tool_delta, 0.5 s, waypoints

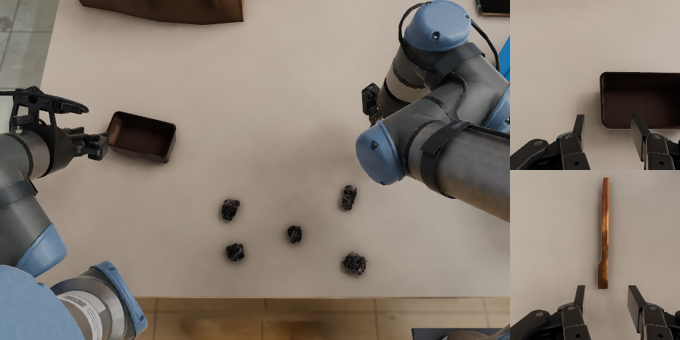R 240 798 423, 0 100 0, 63 0 -78, 40. L -301 760 403, 21 78 59, 96 -6 -26, 44. Camera 854, 0 92 40, 100 0 0

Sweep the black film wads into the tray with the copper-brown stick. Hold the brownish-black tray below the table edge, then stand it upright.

R506497535500500499492 L507498572500513498491
